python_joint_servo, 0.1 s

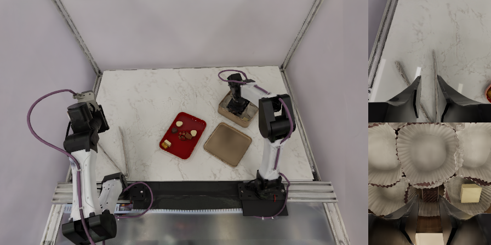R joints 12 116 83 -45 16 48, 398 -235 35, 27 -21 -94, -61 -79 1, 30. L joints 15 45 52 -43 -1 0, 237 365 234, 79 20 -58, 26 -97 0, 23. Camera -190 -5 945, 50 4 -86, 0 -100 -4
right.servo_j([0.205, 2.017, 1.443, -0.778, 0.284, 0.845])
right.gripper.move(0.030)
left.servo_j([0.257, 0.784, 0.911, -0.745, -0.009, -0.001])
left.gripper.move(0.023)

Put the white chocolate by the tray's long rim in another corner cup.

right.servo_j([0.223, 1.920, 1.545, -0.956, 0.285, 0.868])
right.gripper.move(0.040)
